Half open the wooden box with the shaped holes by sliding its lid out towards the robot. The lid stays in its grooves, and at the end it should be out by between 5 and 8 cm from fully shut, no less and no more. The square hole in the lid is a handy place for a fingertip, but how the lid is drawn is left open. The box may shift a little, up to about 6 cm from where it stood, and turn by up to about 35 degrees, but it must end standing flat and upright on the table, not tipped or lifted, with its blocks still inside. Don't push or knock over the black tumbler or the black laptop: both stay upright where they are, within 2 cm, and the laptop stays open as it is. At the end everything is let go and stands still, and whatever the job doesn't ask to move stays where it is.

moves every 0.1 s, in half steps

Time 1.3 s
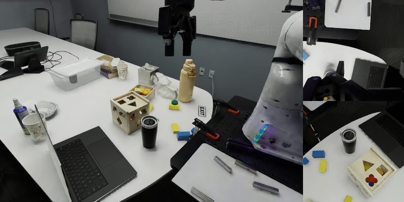C532 R519539360503595469440477424088e629447349

R484510522502502500460
R471520542504502501460
R442540582508504499460
R420556617512506498460
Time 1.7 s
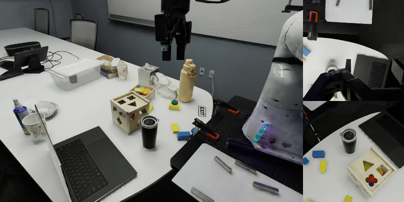C532 R516542363501596470439478424067e626446350

R404570638512506498460
R395578645513506496460
R391584644511504496460
R389586642513504496460
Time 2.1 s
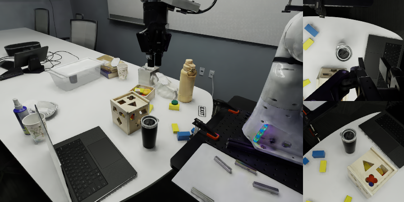C532 R504552383500598478435483426031e607441358

R390590640513504496470
R390592638513504496479
R392598636513506496488
R393602634512508498500
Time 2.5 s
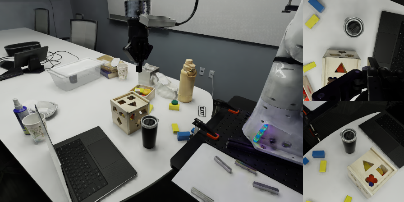C532 R488567405500599486433489426001e584443373

R395610631514510498500
R398614627514512498500
R403624620514512498500
R406632614514512498500
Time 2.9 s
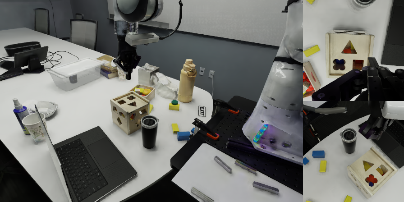C532 R476584422499600492430494429001e566452387

R422632595514510498500
R432628578514510498500
R449604550512508498500
R463580530510506500500
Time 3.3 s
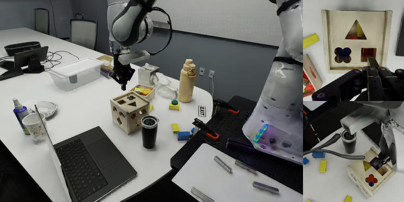C532 R469601432500600497427498431001e554463395

R473544518508504499500
R482518513506502499500
R488500512506502499500
R490494513506502499500
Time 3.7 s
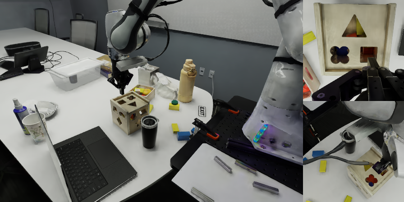C532 R466607433500600498427498432001e550467397

R494494511
R496496510
R497498506
hold
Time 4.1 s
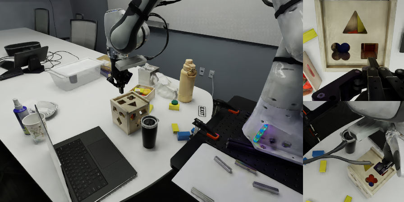C532 R466606434500600500426500432001e549467396

hold
hold
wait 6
R499510496
R497520491
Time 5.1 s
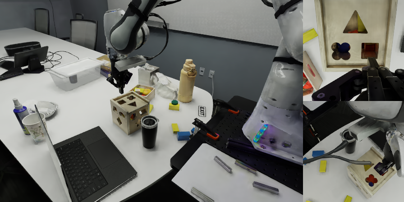C532 R466607434501600500426501433001e549468396

R496536489
R495548491
R493550495
R490550500
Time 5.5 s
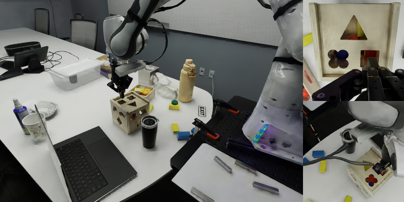C532 R466612433502600499426501432001e547470397

R489542504
R489536504
R489532504501500506500
R489530504501500506500
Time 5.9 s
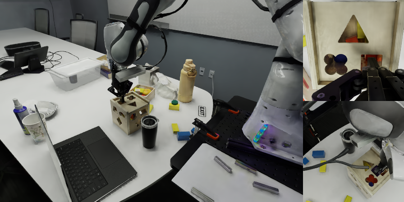C532 R466618432503600499426501432001e544474398

R491524505
R493520503
R501512496
R508506489
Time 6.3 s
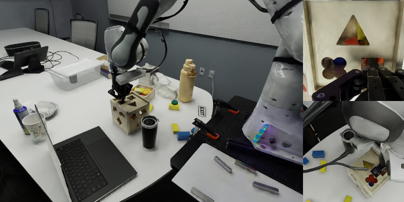C532 R466621432502600499426501432001e543476399

R522502475
R535500461
R544498453
R549490451
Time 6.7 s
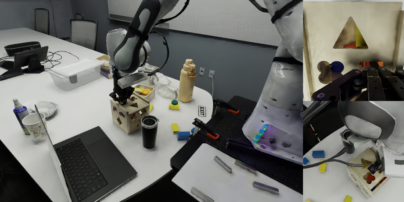C532 R468623429502600499427501432001e543475398

R548484455
R540480468
R537480474
R532482479
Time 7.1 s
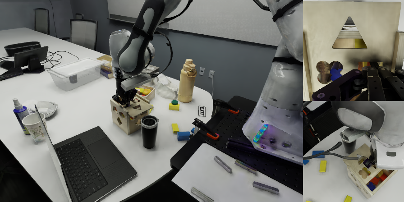C532 R472623424502600499427501432001e544473396

R532484479
R530484479
R530484479
R530484479
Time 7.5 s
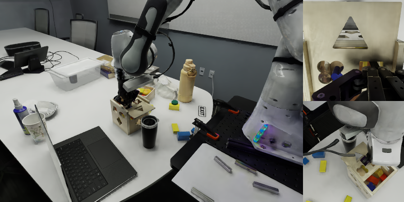C532 R475623422502600499427501432001e545471395

R528484480
R523484485
R518484489
R515486492
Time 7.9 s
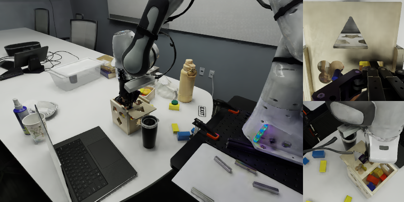C532 R476623420502600499427501432001e545470394

R513486494
R513486494
R513488494
R511490494
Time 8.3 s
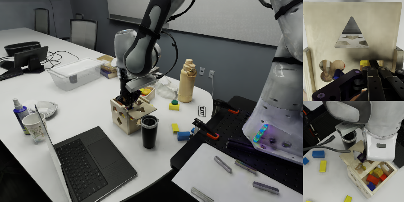C532 R477622420500600500426500432001e546469394

R507494497
R502498498
hold
R498504502
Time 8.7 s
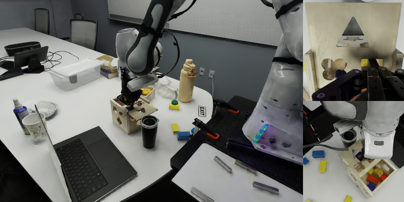C532 R478621419500600500426500432001e547468393

R498504502
R498504502
R496504501
R496504501
R496504501
R496504501
R496504501
R495492503
R493480505
R491446507
R493414507
R497382504
R504358499
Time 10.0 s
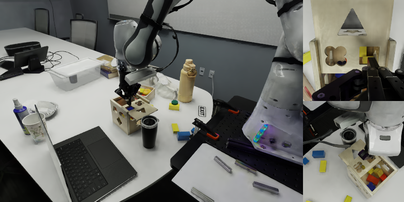C532 R476611422499600502426500432001e551463391

R509364493498500498540
R514376486496500497540
R519418483494500497540
R520456479492500497540
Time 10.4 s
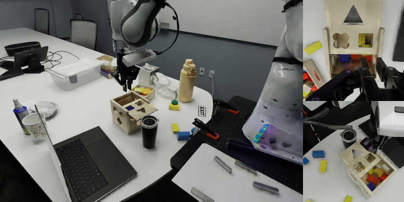C532 R475596423499600503426502432020e559456387

R520482479492500497540
R515496480492500497540
R513496482492500499540
R511494484492500499540
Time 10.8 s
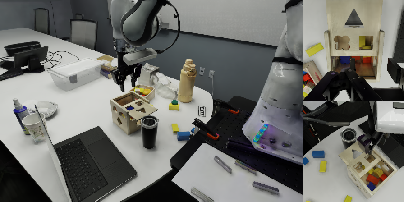C532 R476595422500600503426502433055e560455386

R508492487494498499533
R507492493496498499525
R506492499498498500516
R504494501498498500508
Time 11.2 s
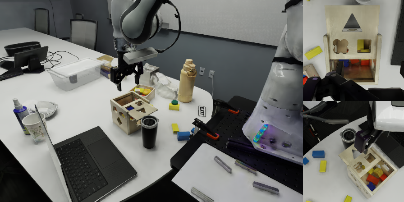C532 R477594420500600500426500433088e561454386

hold
hold
hold
hold
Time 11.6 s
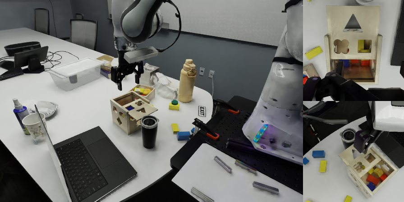C532 R477593420500600500427500432088e562454386

hold
hold
hold
hold
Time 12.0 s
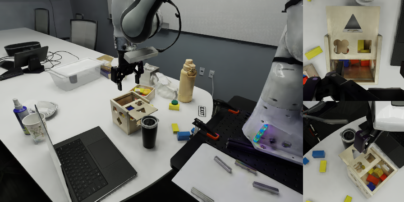C532 R477593420500600500427500432088e562454386

hold
hold
hold
hold
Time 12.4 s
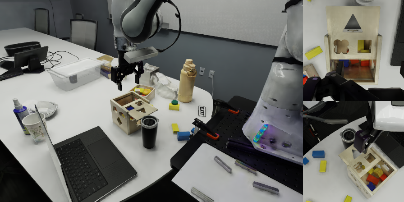C532 R477593420500600500427500432088e562454386

hold
hold
hold
hold
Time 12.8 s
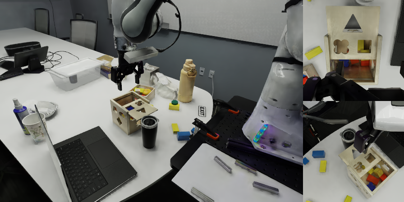C532 R477593420500600500427500432088e562454386

done
